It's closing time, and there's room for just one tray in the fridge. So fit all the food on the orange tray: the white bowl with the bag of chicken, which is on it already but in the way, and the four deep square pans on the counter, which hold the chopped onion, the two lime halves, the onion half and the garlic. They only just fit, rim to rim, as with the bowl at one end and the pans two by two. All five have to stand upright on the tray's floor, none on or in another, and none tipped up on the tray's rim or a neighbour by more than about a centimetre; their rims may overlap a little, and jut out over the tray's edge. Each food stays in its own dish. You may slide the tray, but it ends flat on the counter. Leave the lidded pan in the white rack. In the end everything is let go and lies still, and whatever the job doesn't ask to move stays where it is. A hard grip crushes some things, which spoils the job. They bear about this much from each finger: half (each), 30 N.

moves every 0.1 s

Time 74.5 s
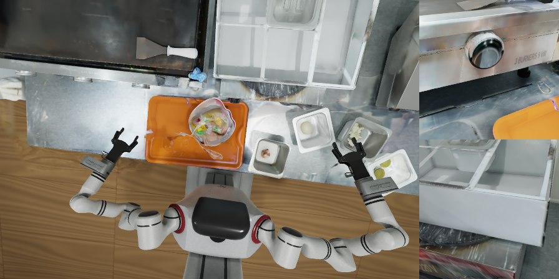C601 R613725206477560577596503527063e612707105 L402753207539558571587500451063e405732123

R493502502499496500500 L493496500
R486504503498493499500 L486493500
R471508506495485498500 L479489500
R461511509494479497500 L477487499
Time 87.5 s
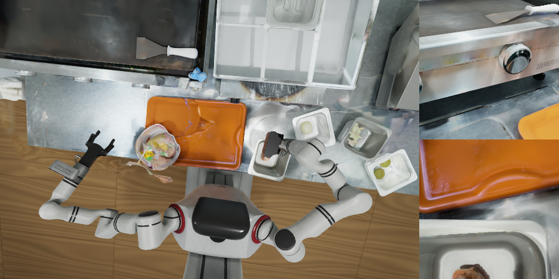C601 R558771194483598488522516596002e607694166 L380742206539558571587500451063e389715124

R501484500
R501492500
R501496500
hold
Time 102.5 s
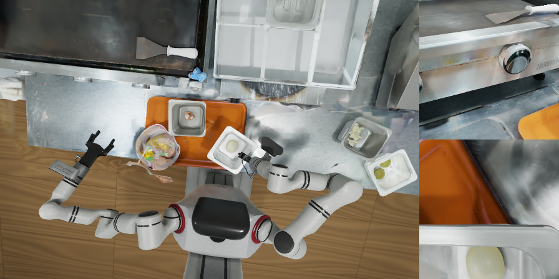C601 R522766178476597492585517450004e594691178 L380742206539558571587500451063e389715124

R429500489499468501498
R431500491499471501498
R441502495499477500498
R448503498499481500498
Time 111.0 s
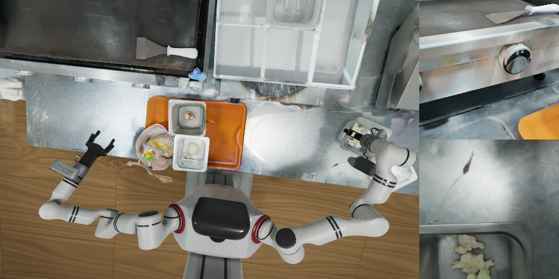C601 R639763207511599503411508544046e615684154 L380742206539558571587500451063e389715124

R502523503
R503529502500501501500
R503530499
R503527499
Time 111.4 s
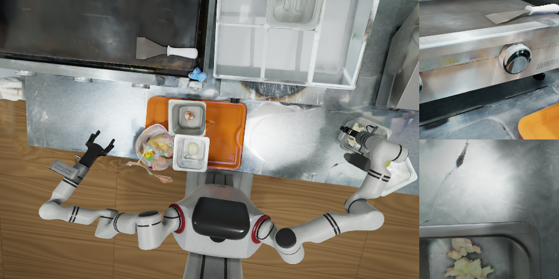C601 R640773208510599503411508545046e614689156 L380742206539558571587500451063e389715124

R504521499
R504516499
R502508499500500500460
R501503499500500500460
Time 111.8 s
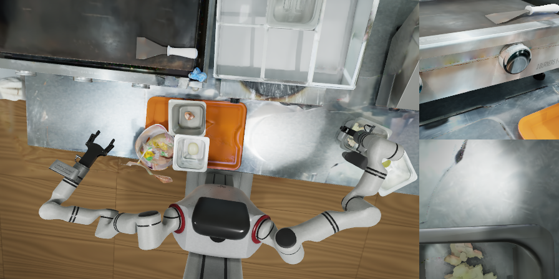C601 R641778208510599503411508545024e613692156 L380742206539558571587500451063e389715124

R501501499500500500467
R501501500500500500487
hold
hold
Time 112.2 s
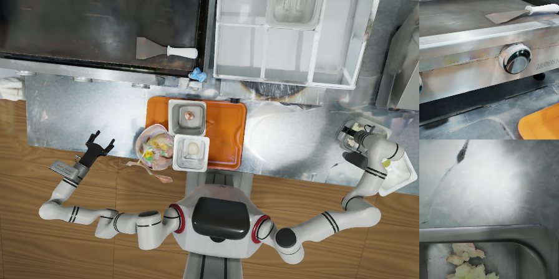C601 R641778208510599503411508545003e613691156 L380742206539558571587500451063e389715124

hold
R499495500
R499488500
R500478500
R501472500
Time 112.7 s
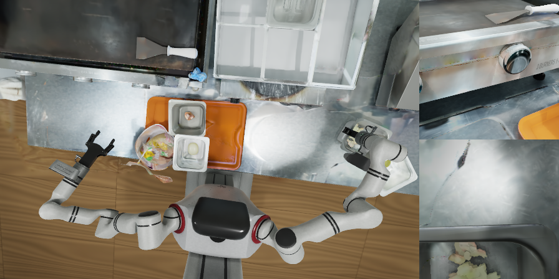C601 R641774207509600502411507545003e614690156 L380742206539558571587500451063e389715124

R502474502
R502481502
R501489501
R502494501
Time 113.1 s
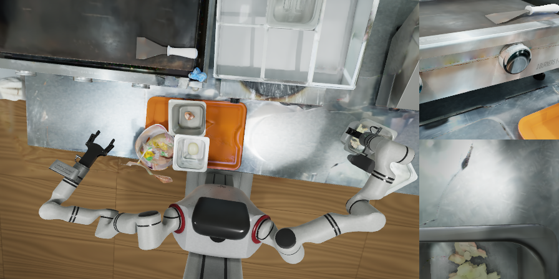C601 R641768208509600502411507545003e614686156 L380742206539558571587500451063e389715124

R502497500
R501497500
R501497500
R502497500
R502498500
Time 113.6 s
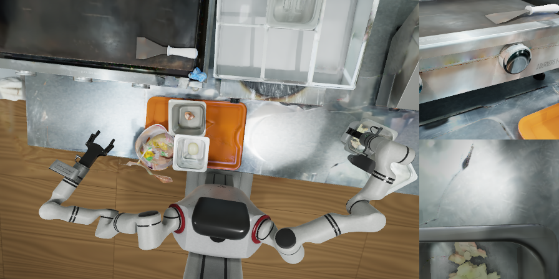C601 R641768208510600503411507545003e614686156 L380742206539558571587500451063e389715124

hold
hold
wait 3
R494500501500504500499
R489500502500507500499
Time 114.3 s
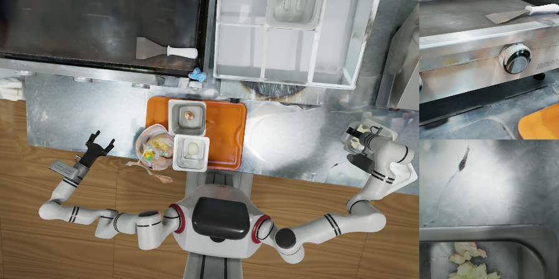C601 R640767208510599502413508549003e614686156 L380742206539558571587500451063e389715124

R478500504500513500499
R470501505500520500499
R459501507500526500499
R452500509499531500499
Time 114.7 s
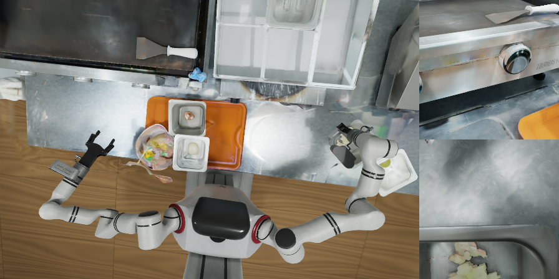C601 R627766210511599499436508576003e613687158 L380742206539558571587500451063e389715124

R447500510499534501499
R445500510500536501499
R445501508500536501499
R446501507499536501499
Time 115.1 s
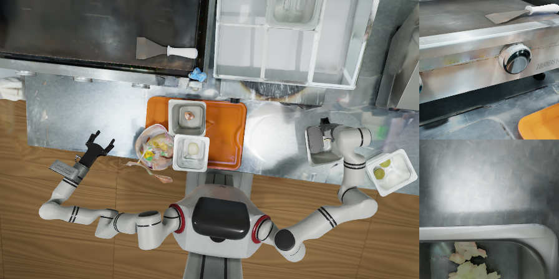C601 R605766213508599494487507599003e607689166 L380742206539558571587500451063e389715124

R446501505499536501499
R445501504499536501499
R445501500499536501499
R444501499499536501499
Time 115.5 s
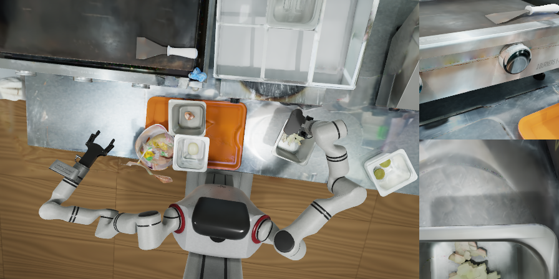C601 R584766214504600491544506590003e599693174 L380742206539558571587500451063e389715124

R443501498499536501499
R442502498500536501499
R441502499500536501499
R440502499499536501499
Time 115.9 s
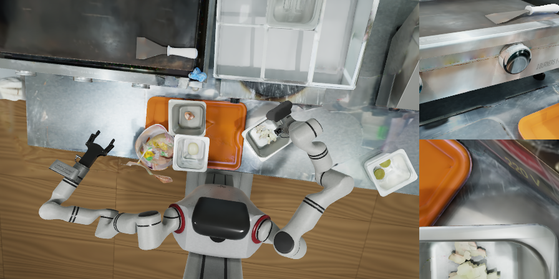C601 R562766213498600491586506551003e591697179 L380742206539558571587500451063e389715124

R438502501499535501499
R437502503500534502499e472503515
R443503505500529502499e473500514
R448503508500524502499
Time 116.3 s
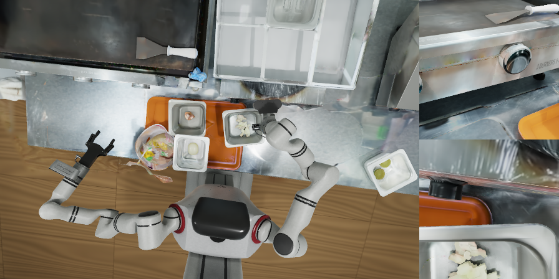C601 R540767215493600493600507504003e580699184 L380742206539558571587500451063e389715124

R456508507500515501499
R461512506500507501499
R470513503
R476511502
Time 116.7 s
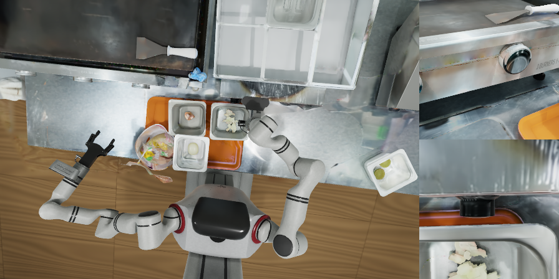C601 R527771217492600494599507493003e570700187 L380742206539558571587500451063e389715124

R487506500
R493502499
R497501499
R497501499
R497501499
R497501499
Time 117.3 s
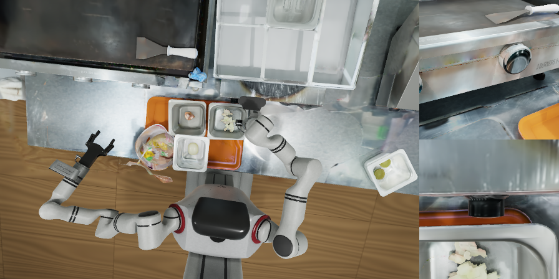C601 R525772217492600494599507493003e568701187 L380742206539558571587500451063e389715124

R498500499
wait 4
R498503501
R497505502
R497505502500500501499
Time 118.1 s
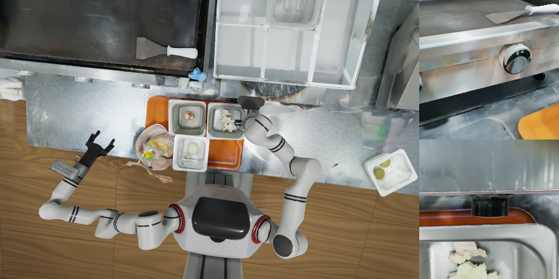C601 R524773217491599494599508493003e568701187 L380742206539558571587500451063e389715124

R498505502
R498506502500501502499
R499506502
R500506501
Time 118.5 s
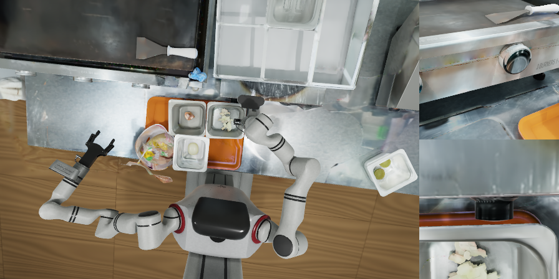C601 R523775218489599494599510492003e568702187 L380742206539558571587500451063e389715124

R500507501
R500506500
R501504500
R501504500
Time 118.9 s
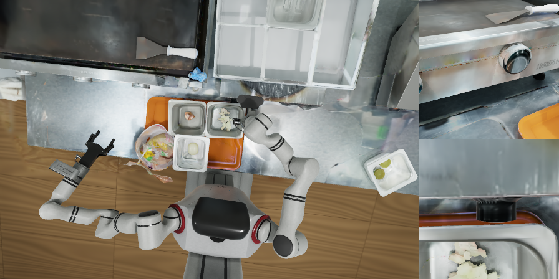C601 R522777218489599494599511492003e567703187 L380742206539558571587500451063e389715124

R502504500500500500540
R502503500500500499540
R503502500500500499535
R502501500500500499515
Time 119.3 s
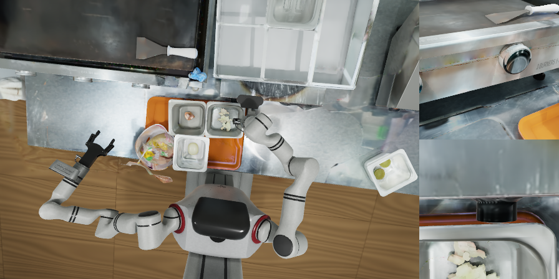C601 R522777218489599494599511492043e567703187 L380742206539558571587500451063e389715124

R502501500500500500505
R502501500
R502501500
hold
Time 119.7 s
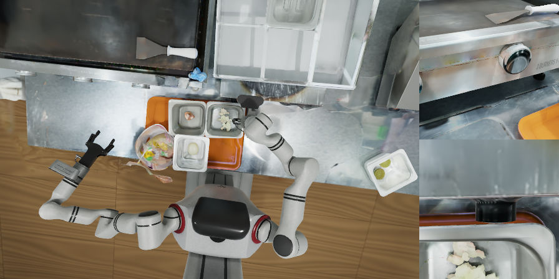C601 R523778218489599494599511492046e567703187 L380742206539558571587500451063e389715124

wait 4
R502490500
R503481500
R505466502
R506456502
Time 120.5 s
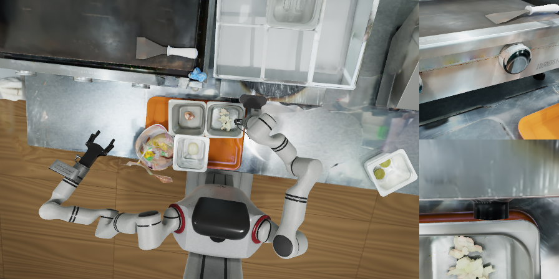C601 R524768218489599493599511492046e569699188 L380742206539558571587500451063e389715124

R514459500501496500500
R522468496500492500500
R538483489498486500500
R549493484498481501500
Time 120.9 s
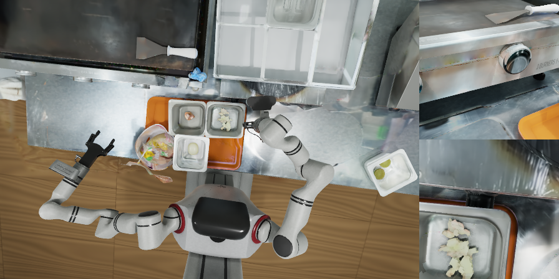C601 R535758216489599491599511510046e576693187 L380742206539558571587500451063e389715124

R560499479497478500500
R565498478497476500500
R568498478496475500500e541485478
R568499478496475500500e538482476
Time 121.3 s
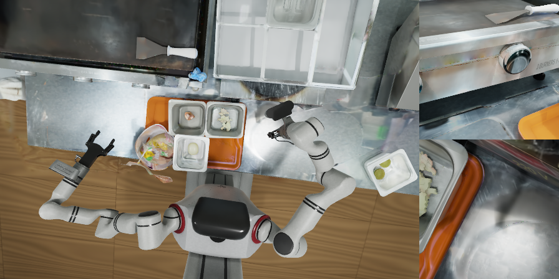C601 R562757208494598483588513547046e592690180 L380742206539558571587500451063e389715124

R567499479497476500500
R567500478497476500500
R568500477496476499500
R568500478497476498500
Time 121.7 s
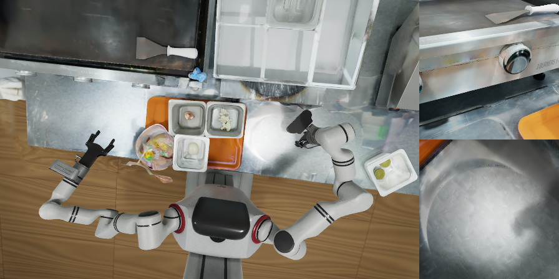C601 R589757201502598479563516576046e604686171 L380742206539558571587500451063e389715124

R568501477497475498500e522483473
R568502477497475497500e520483472
R567501479498476497500
R567501479498476497500
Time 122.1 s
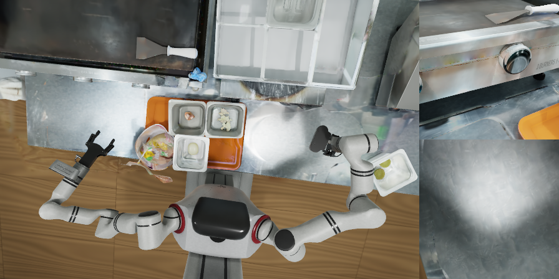C601 R616758193513597478529518594046e612681160 L380742206539558571587500451063e389715124

R568502478498475497500
R568503478498475497500
R569503477499476497500
R568504477499475497500
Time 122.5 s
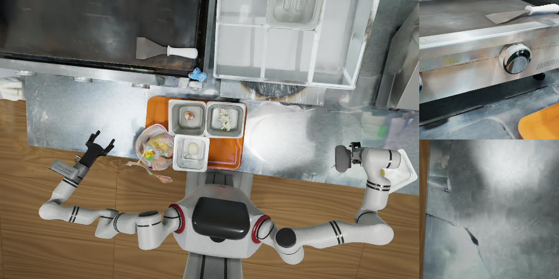C601 R644760186524595483490520597046e617678148 L380742206539558571587500451063e389715124

R568504477499475496500
R566505478500476496500
R557504481500480497500
R548504483500483497500
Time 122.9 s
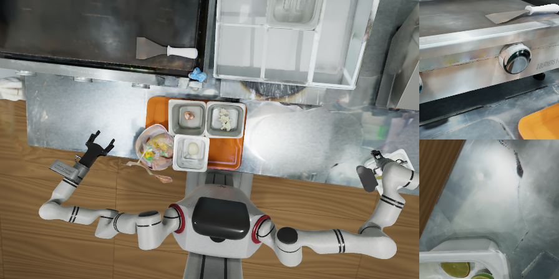C601 R669761179533594492457523588046e620677138 L380742206539558571587500451063e389715124

R532503491501488499500
R521503492501494499500
R508502498
R501502500
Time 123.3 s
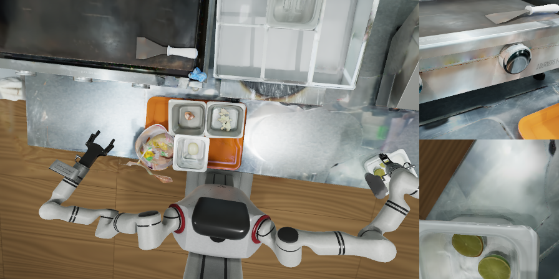C601 R677762176535593495450523584046e621678135 L380742206539558571587500451063e389715124

hold
hold
R499500502
R499500502
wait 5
R503507500500499500500
R505513499
R508522498
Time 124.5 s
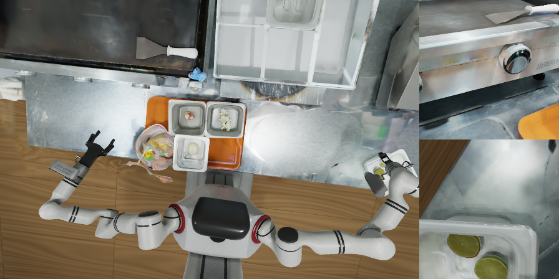C601 R678765177535594497449522583046e621680135 L380742206539558571587500451063e389715124

R510528496
R509528497
R508524498
R507518498
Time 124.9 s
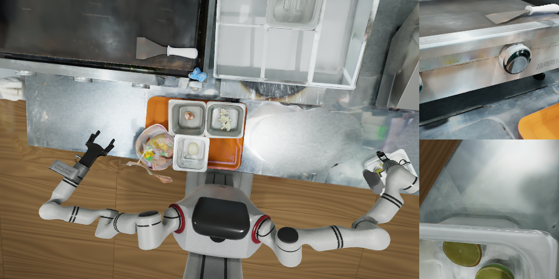C601 R682775176535594496450522583046e620686138 L380742206539558571587500451063e389715124

R506514497
R503507498500499500460
R501502499500499500460
R501500498500500500467
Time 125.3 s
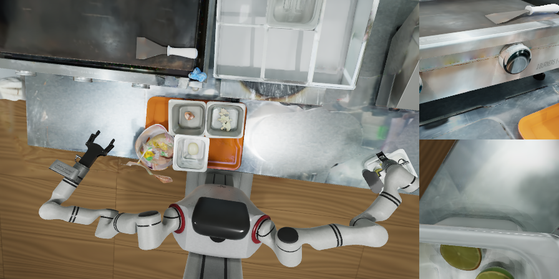C601 R683778176535594497449522583011e620689139 L380742206539558571587500451063e389715124

R501500498500501500487
R500501499500500500494
R499501499499500500495
R499501499500500500495
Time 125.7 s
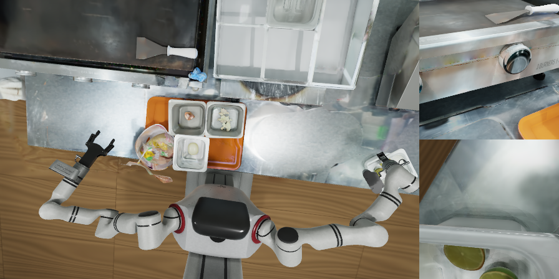C601 R683778176535593496449522583007e620688139 L380742206539558571587500451063e389715124

R499495500
R499489499
R499480501
R502472499
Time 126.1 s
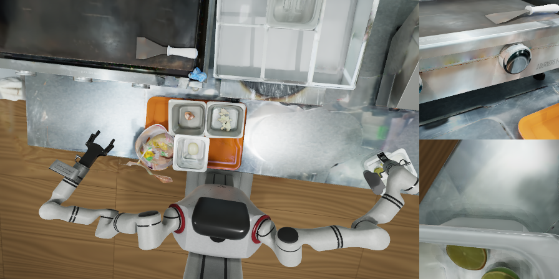C601 R682773176534594497449521583005e620686138 L380742206539558571587500451063e389715124

R505473497
R504479499
R503489499
R503494499
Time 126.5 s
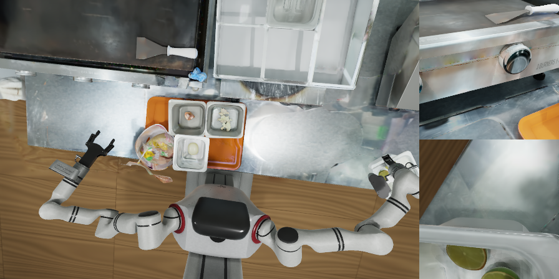C601 R682768175534594497449521583005e620682137 L380742206539558571587500451063e389715124

R502497500
R502497500
R502497500
R502497499
R502498499
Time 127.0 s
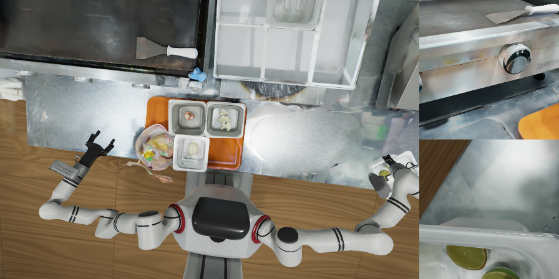C601 R683767176535594497449522583005e620682137 L380742206539558571587500451063e389715124

hold
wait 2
R493500501499503500496
R486499502499506500496
R471499505500511501496
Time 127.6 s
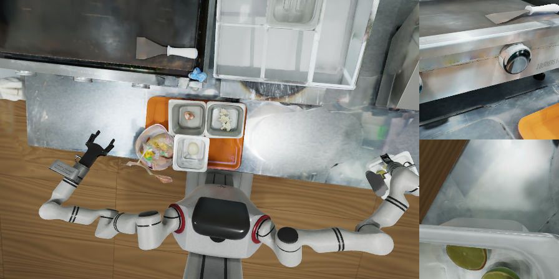C601 R678767176534594494456522587005e620681138 L380742206539558571587500451063e389715124

R462498505500515500496
R448499505499520500496
R440498506498524500496
R432498507498525501496
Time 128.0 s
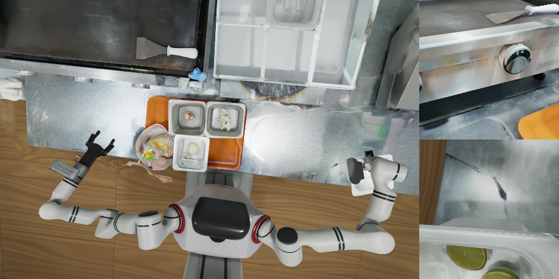C601 R657766178531594483488522597005e619680141 L380742206539558571587500451063e389715124

R430499507498526501496
R428500506498526501496
R426501505498526502496
R425501504499526502496
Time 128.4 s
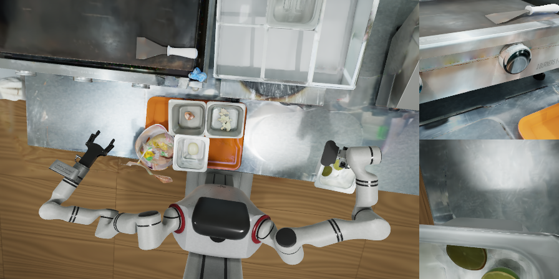C601 R629766179521593471529522593005e616683151 L380742206539558571587500451063e389715124

R425501502499526502496
R425500501498526503496
R425500499498526503496
R425501499499525503496
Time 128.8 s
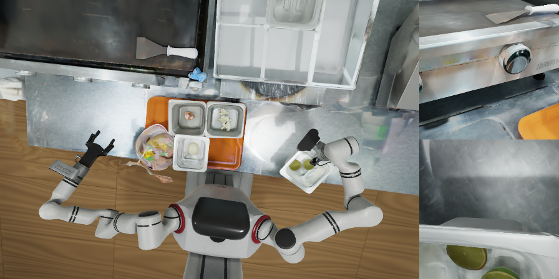C601 R600766179507594466564522573005e612688159 L380742206539558571587500451063e389715124

R424501498499524503496
R425500496498525503496
R424500496498524503496e490506515
R424500496499524503496e490505514
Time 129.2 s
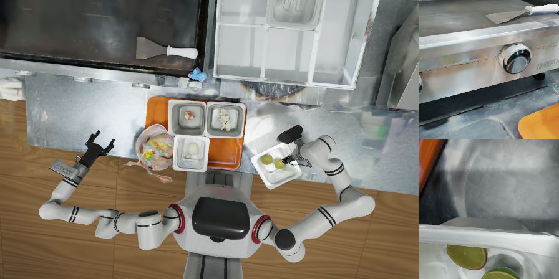C601 R571766177493593465588523542005e607692165 L380742206539558571587500451063e389715124

R424500497500524504496
R425500496500523504496
R424500495500523503496
R429500495500520503496
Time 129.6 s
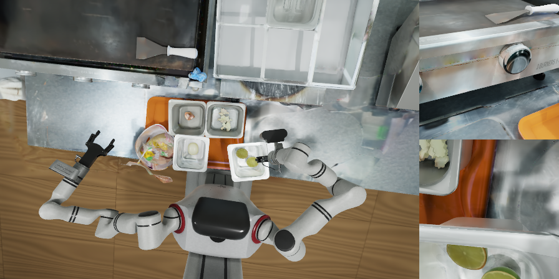C601 R542766176479594471597524507005e602696171 L380742206539558571587500451063e389715124

R437501496500516503496
R450506499500510503496
R457510500500504503496
R468511500
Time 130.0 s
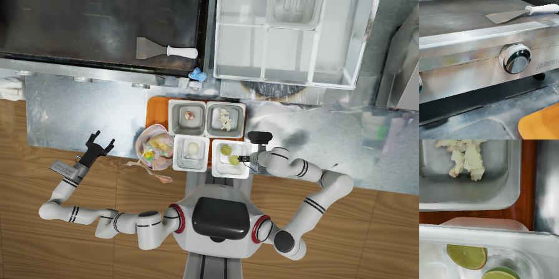C601 R525770176474593475597525493006e594700176 L380742206539558571587500451063e389715124

R474508500
R486504499
R492500498
R496499498
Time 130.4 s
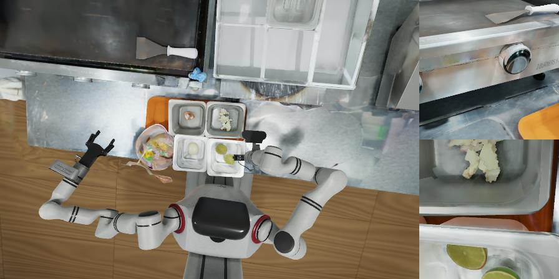C601 R520772176474593475596526494006e590702178 L380742206539558571587500451063e389715124

R496499497
R496499497
R496499497
R497499498
R498499498
hold
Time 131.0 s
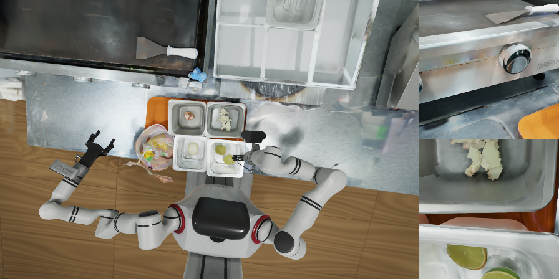C601 R520771175473593475596526494006e590702178 L380742206539558571587500451063e389715124

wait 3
R499502501
R498505502
R498507504
R498507504
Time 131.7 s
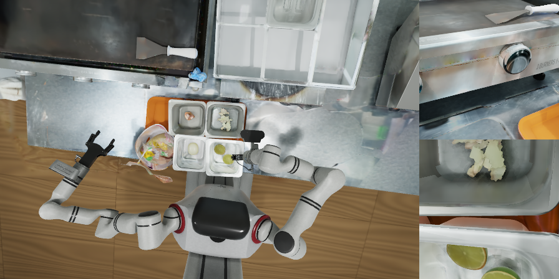C601 R519773176473593474596527494006e589703178 L380742206539558571587500451063e389715124

R498507504
R498507503500501500496
R499507503
R500508501
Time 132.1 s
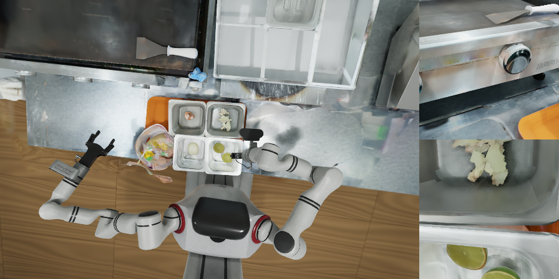C601 R518775177472593475596527493006e588704178 L380742206539558571587500451063e389715124

R500506500
R500504500
R501504500
R501504500500500500540
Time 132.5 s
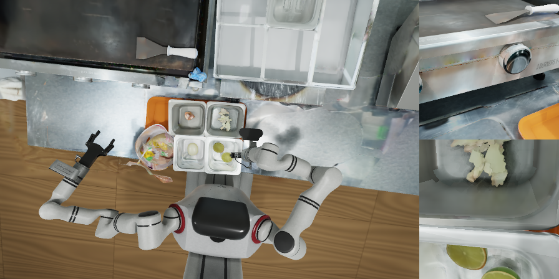C601 R517777177472593475596527493009e588705178 L380742206539558571587500451063e389715124

R501502500500500500540
R502502501500500499533
R503502501500500499513
R503501500
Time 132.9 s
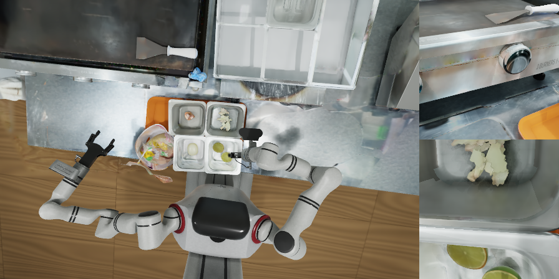C601 R517777177472592475596528493046e588705178 L380742206539558571587500451063e389715124

R503501500
R502501500
R502501500
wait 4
R503492502
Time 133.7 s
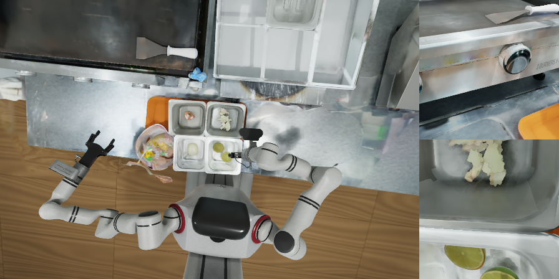C601 R518777177472593475596527493046e589705178 L380742206539558571587500451063e389715124

R506484505
R510471509
R513462510
R519453508500500499500
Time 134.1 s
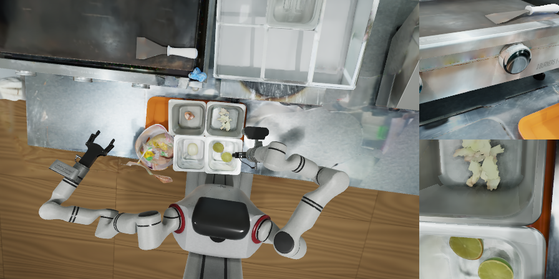C601 R522765180472593474596527493046e591698179 L380742206539558571587500451063e389715124

R524449505500500498500
R528451500500500496500
R528455496500500496500
R521467495500500497500
